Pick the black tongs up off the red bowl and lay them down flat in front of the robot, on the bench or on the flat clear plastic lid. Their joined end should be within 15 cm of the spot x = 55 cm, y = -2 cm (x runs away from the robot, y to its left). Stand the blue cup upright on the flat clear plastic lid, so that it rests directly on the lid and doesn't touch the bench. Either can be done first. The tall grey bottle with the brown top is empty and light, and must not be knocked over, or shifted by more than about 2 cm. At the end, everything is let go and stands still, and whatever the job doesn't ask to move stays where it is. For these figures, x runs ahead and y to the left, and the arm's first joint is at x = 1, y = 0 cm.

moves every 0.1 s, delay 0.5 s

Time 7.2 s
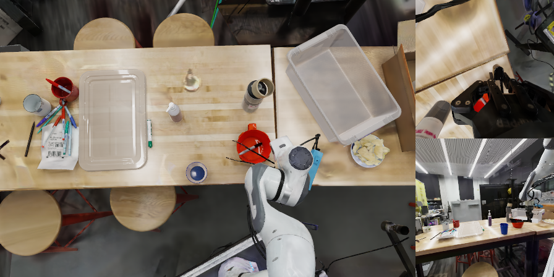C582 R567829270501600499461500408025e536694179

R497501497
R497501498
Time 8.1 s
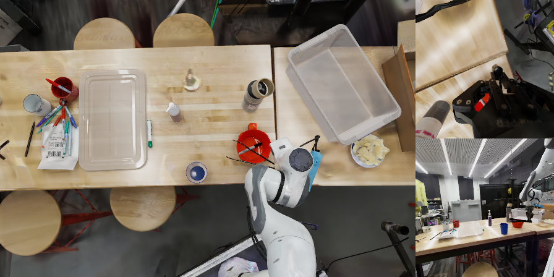C582 R566830269500600500460500408022e537694179

R509478500500502497490
R509487499498502496490
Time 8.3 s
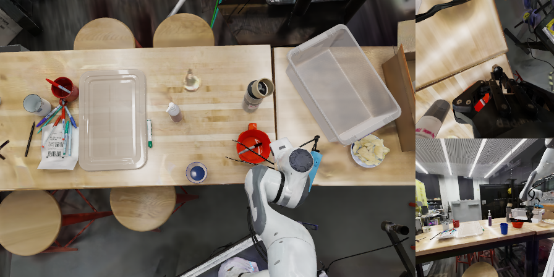C582 R565829269499600500461500408022e538694177

R509492499498502496490
R508493499498502496490
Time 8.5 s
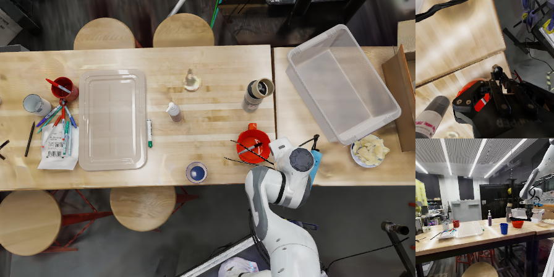C582 R564826268498600499462499408022e539694174

R508493500498502497490
R507494501
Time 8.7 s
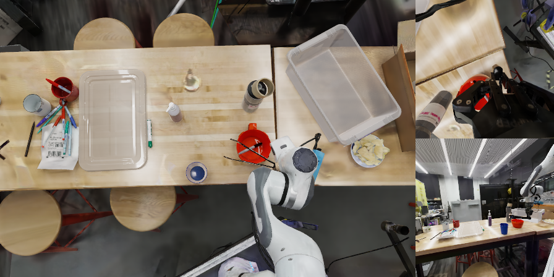C582 R564820269497600501462500407022e541694169

R505496502
R503498502
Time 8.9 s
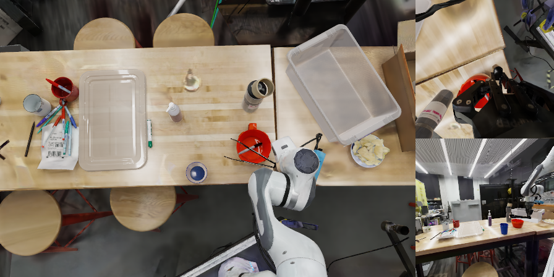C582 R564819269497600502462500407022e542694168

hold
hold
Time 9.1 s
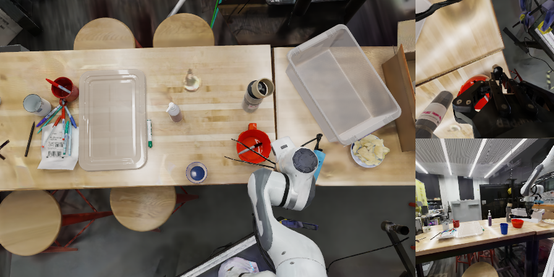C582 R565818268498600501461500408022e542694168

hold
hold
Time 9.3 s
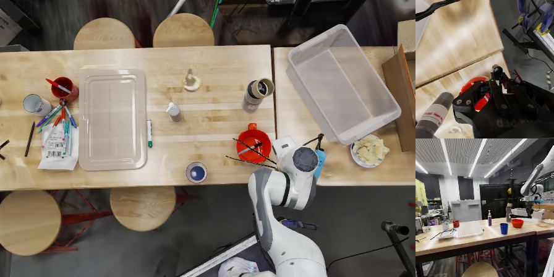C582 R565818268499600500461500408022e542694168

hold
hold
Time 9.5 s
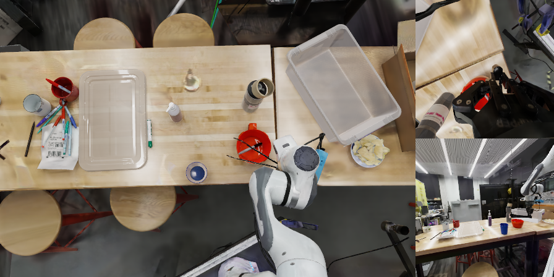C582 R566817269500600500460500408022e542694168

hold
hold
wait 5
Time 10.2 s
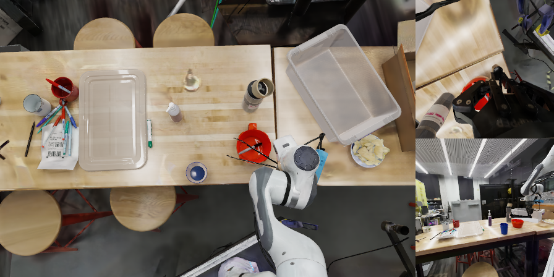C582 R566817269500600500460499408022e541694168

R486501505501502500490
R473502508501504500490
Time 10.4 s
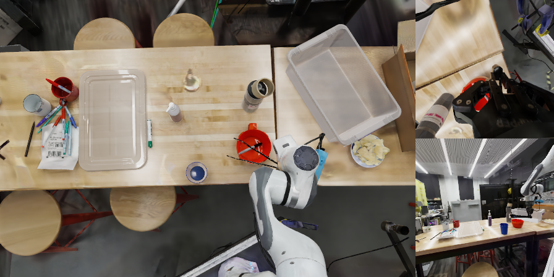C582 R566817269500600499460499408022e541694168

R461503511500509500490
R454506512500514500490
R452508512500519501490
R452509511500522501490
R453509512501524501490
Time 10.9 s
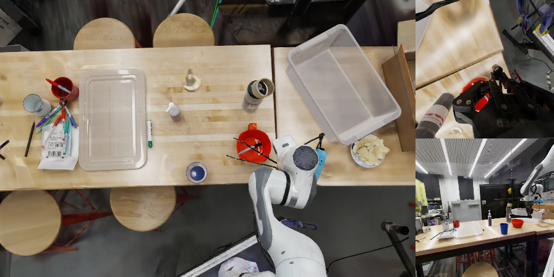C582 R566817269500600499460499408022e541694168

R454509513501526501490
R456509513501527501490
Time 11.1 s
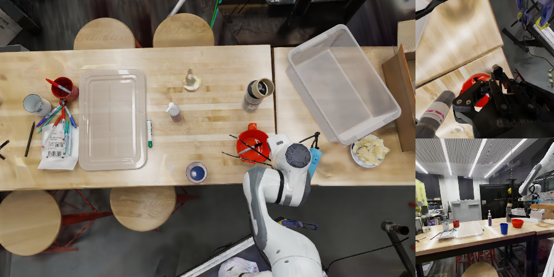C582 R560817271501600499456500410022e540694169

R457508513501528501490
R459508514501528501490
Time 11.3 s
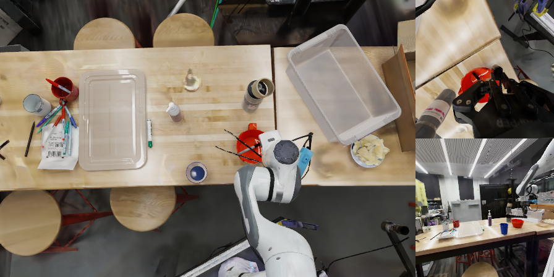C582 R553817272501600498449499414022e539694170

R460507514501528501490
R461507514501528501490
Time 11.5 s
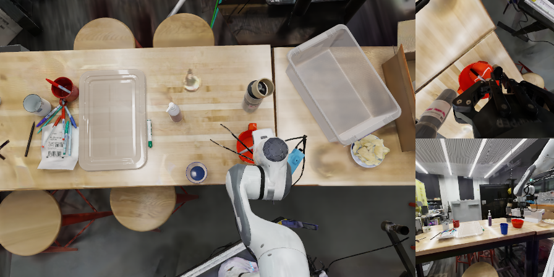C582 R546818274502600498439499421022e537694172

R461507514501528501490
R461508514501528501490
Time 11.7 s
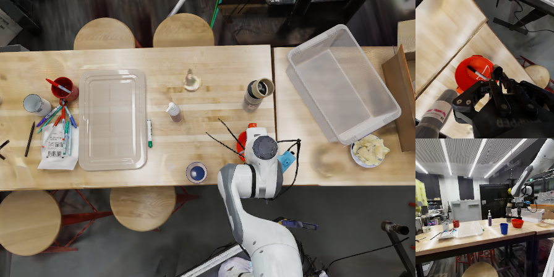C582 R539819275501600498429499429022e535694174

R461508514501528501490
R461509514500528501490
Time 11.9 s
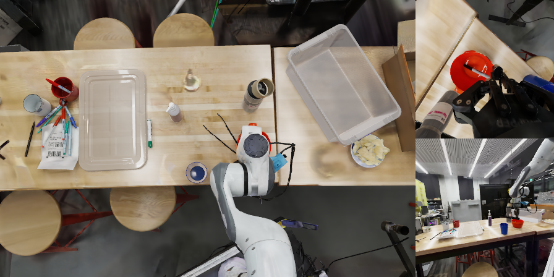C582 R533820277501600498420500439022e533694176

R460510514500528501490
R459511515500528500490
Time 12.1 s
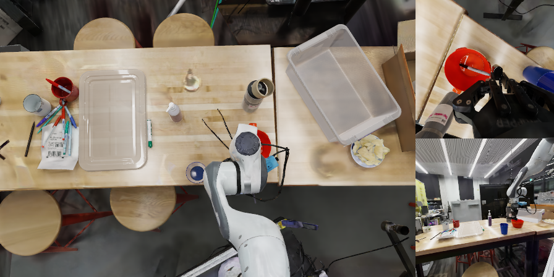C582 R529821278501600498415500448022e532694178

R458512515500528500490
R456514515501528500490
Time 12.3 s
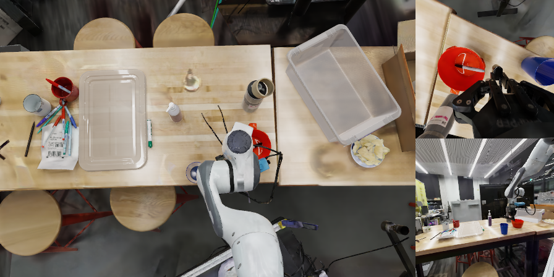C582 R521822279501600498407500463022e529694180

R456516515501527501490
R457519515501525501490
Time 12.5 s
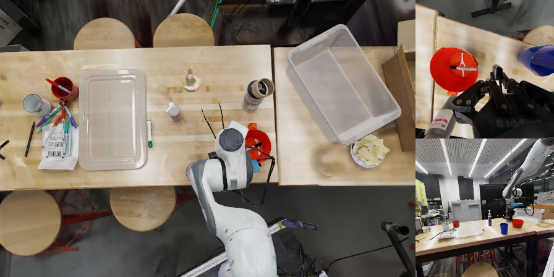C582 R516823281501600497403500475022e527694182

R458522514500523501490
R461526514500520501490
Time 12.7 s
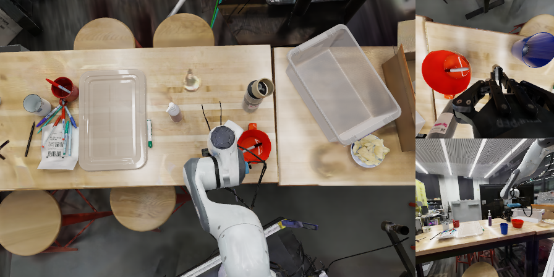C582 R510824282501600497401500489022e524695185

R463529513500517501490
R475523511501512500490
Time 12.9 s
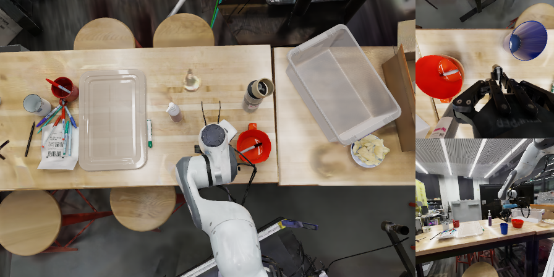C582 R503825284501600497400501502022e521696187

R482525509501508500490
R488525508501505501490
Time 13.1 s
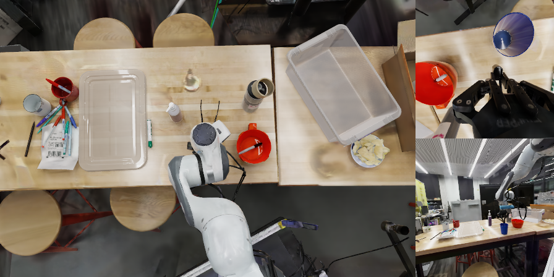C582 R496828285500600497401500514022e518697190

R491525507501504501490
R494523506501503501490
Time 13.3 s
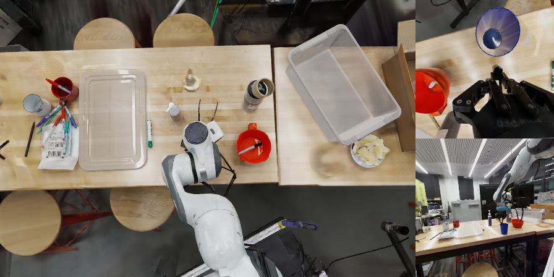C582 R491831286500600497403500523022e515699193

R496520505
R498517504
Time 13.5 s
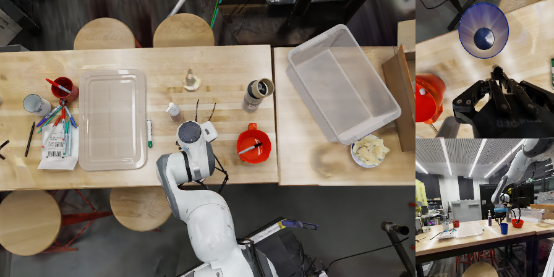C582 R487834287500600496404501527022e512700196

R499514504
R499511503
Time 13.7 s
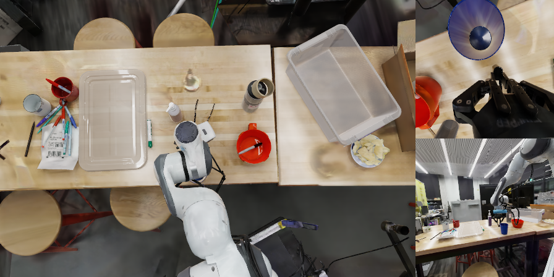C582 R485838288500600497404501529022e509702199

R499509503
R499509503
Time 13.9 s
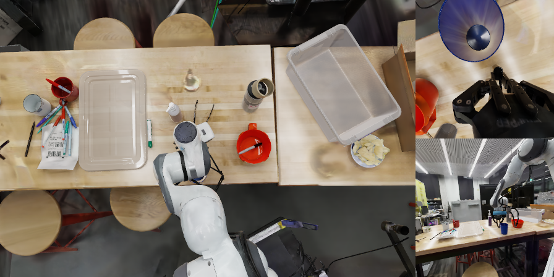C582 R484842288501600497404502529022e507704201

R500510504
R500508504
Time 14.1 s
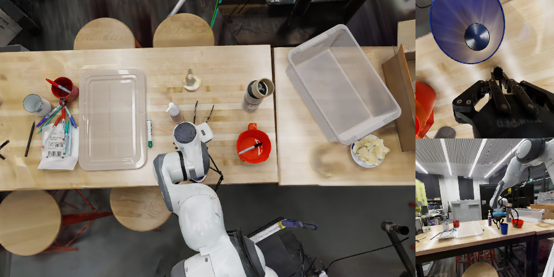C582 R484844288501600497405502530022e506705202

R501506504
R501505503
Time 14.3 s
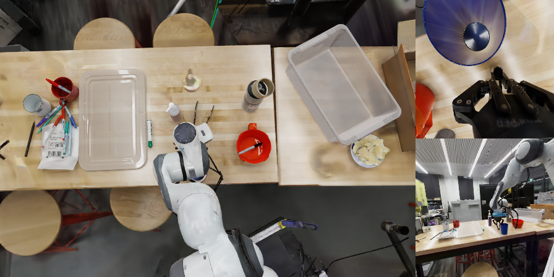C582 R484846288501600497405502530022e505705203

R501505503
R501505503
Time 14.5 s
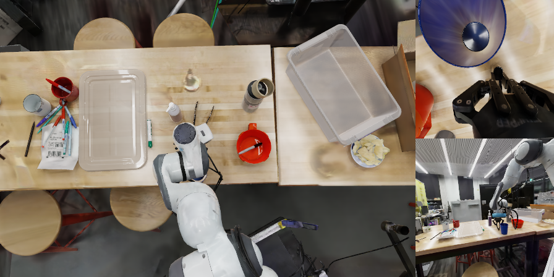C582 R483847288501600497405502531022e505706203

R501505503
R501505502
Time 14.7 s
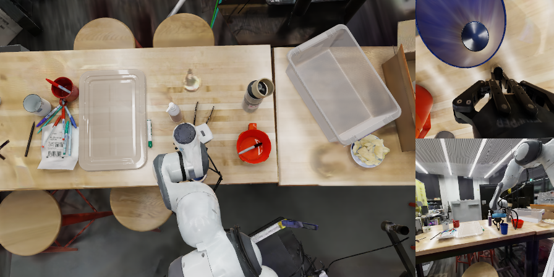C582 R483847288501600497405502531022e505706204

R502505501
R502505500
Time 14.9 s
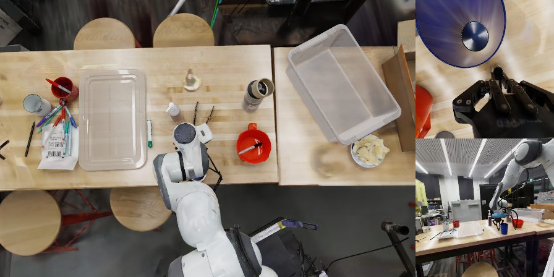C582 R483847288501600497405502531022e505706204

R502505500
R502505499
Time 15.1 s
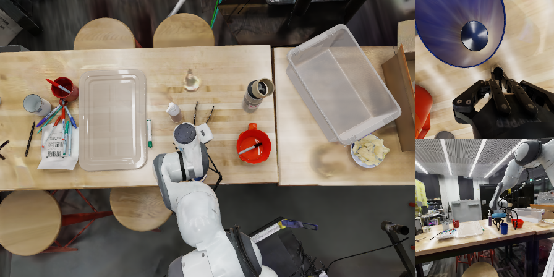C582 R483847289501600497405501531022e505706204

R502505499
R502505499
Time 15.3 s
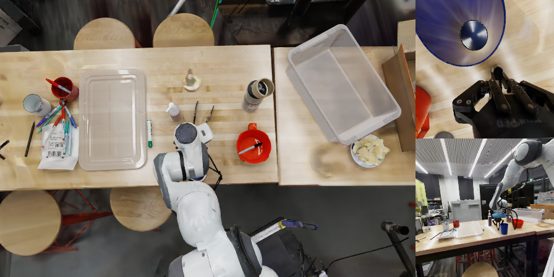C582 R483847289499600497405500531022e505706204

R502505499
R502505499500500500524
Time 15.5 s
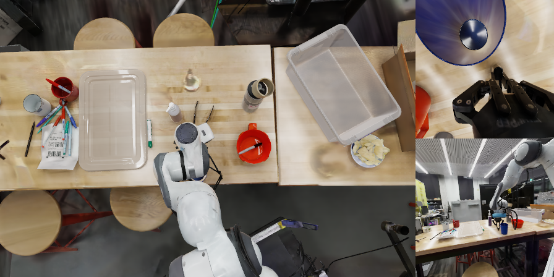C582 R483848289499600498405500531022e505706204

R502505499500500500524
R502505499500500499524
R501502499499500499516
R499496499500500500507
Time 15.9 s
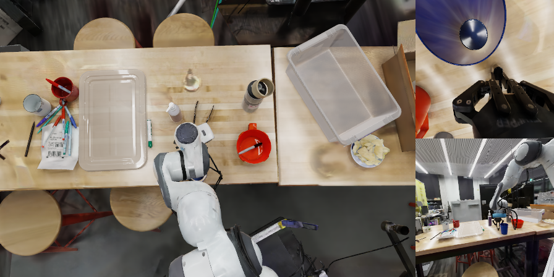C582 R483848289499600498405500531022e505706204

R498492501
R498491501
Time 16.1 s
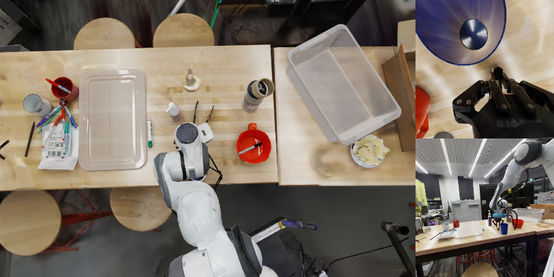C582 R483848289499600498405499531026e505706204

R498492499
R499493497
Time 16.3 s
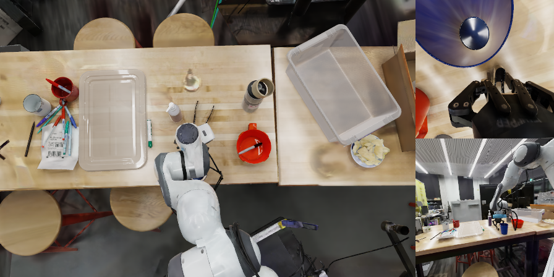C582 R484850289499600498405500531039e504707205

R500495496
R501497495
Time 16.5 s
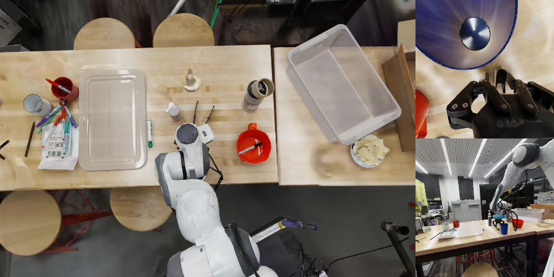C582 R484851289500600497405501531046e504708206

R501499494
R502500494
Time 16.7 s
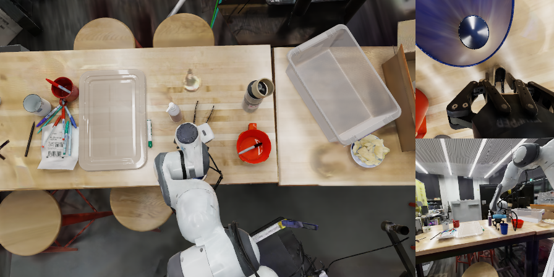C582 R484850290500600498405500531046e504708206

R502500495
R501500497
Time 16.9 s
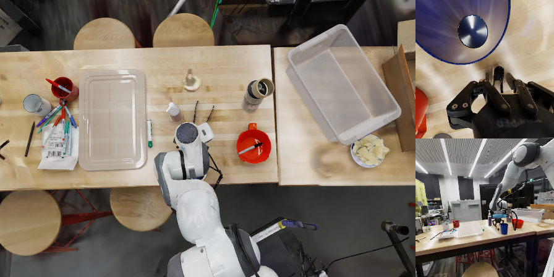C582 R483849290499600498405500531046e504707205

hold
hold
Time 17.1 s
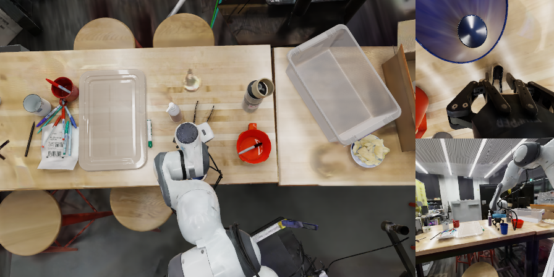C582 R483849291499600499405499531046e504707205

hold
R501487501
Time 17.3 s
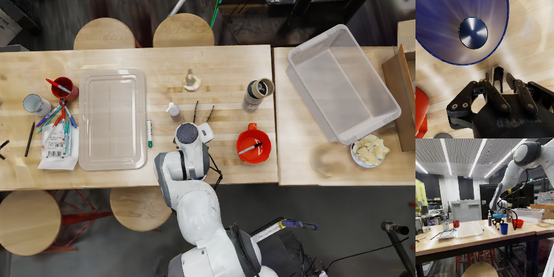C582 R483849290499600498405500531046e505707205

R501474502
R501461502
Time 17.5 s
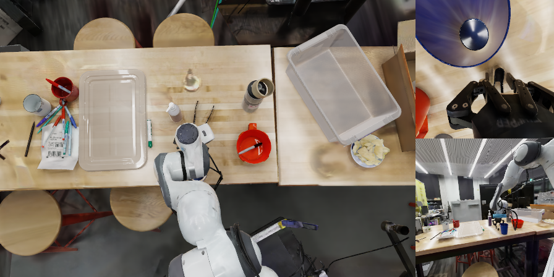C582 R483849289499600498405500531046e505707205

R501452503
R501449502
R501449502
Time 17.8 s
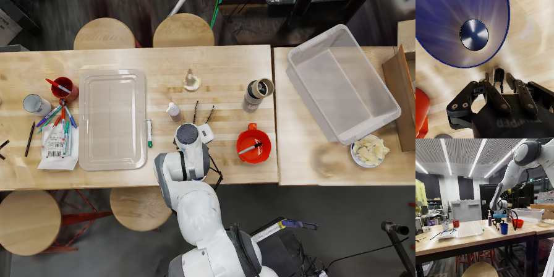C582 R483849289499600497405500531046e505706204

R501451497500498499500
R500454493500495499500
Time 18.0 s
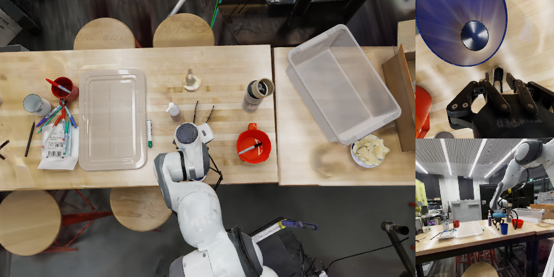C582 R483846289499600497405500531046e506705203

R499465485501488498500
R498475479502482497500
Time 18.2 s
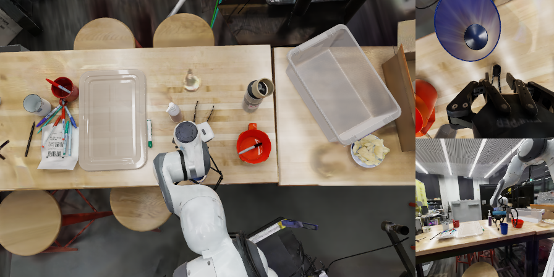C582 R483839289499600497405500531046e508703199

R497486474502477497500
R497493471501474497500
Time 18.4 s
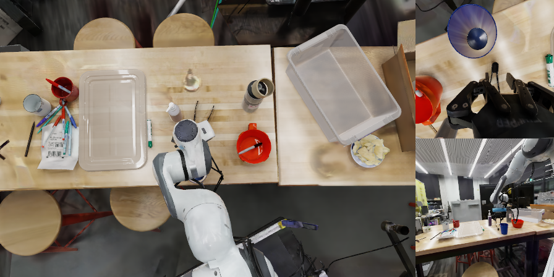C582 R483833288499600497405500531046e511701196

R497495471501473497500
R498495473502472497500
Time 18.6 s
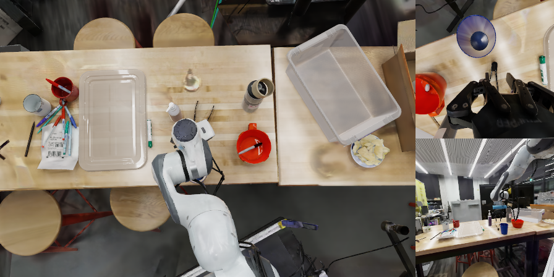C582 R483825287499600497404500528046e515698191

R498494474502472497500
R497494475502472497500
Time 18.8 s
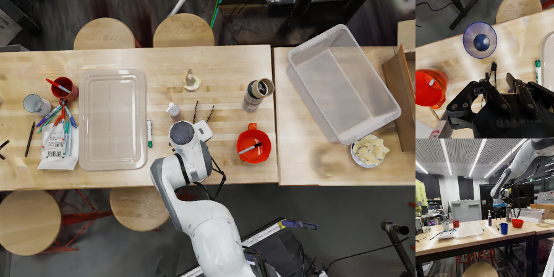C582 R483821285501600497403501523046e516697189

R497493475502472498500
R496493474502472498500
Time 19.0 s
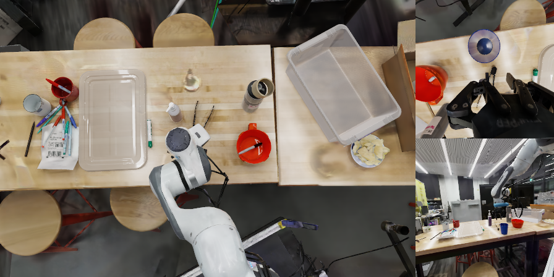C582 R483820280503600498400504508046e519695185

R496494473502474498500
R496496475502477499500
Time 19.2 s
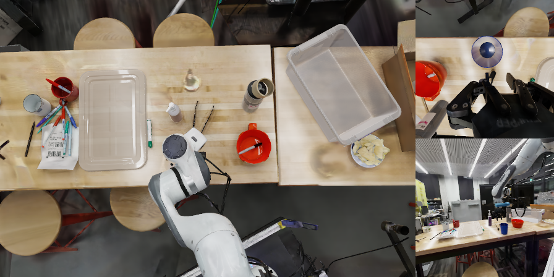C582 R482819275506600499400506495046e521695182

R496497478502480499500
R497498485502485500500
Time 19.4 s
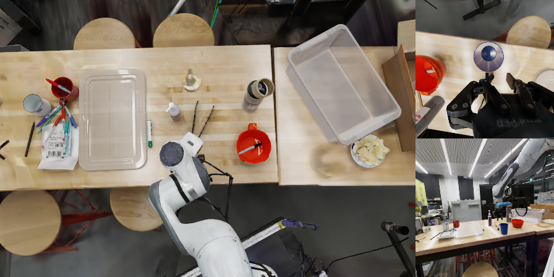C582 R482819271508600500402508482046e523694179

R497502491502490500500
R497505497502493501500
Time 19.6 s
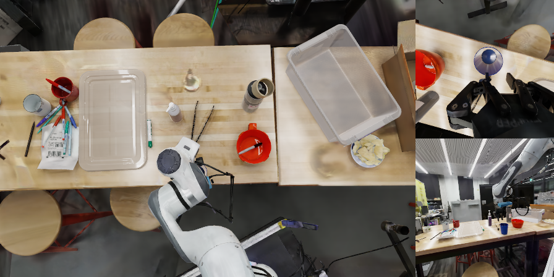C582 R482818267509600501405509470046e525693176

R497508501502495501500
R496509503503496501500
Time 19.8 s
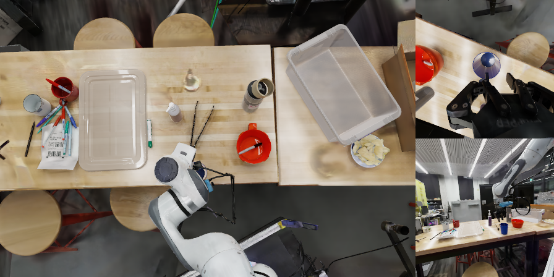C582 R481818263510599502409510460046e528693173

R495510504503497501500
R495510505503497501500
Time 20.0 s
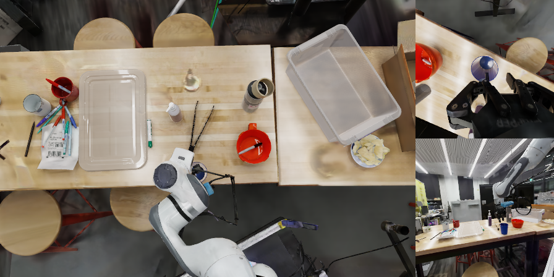C582 R481818260511599503412511454046e529693171

R494509506502498501500
R494506507502498501500
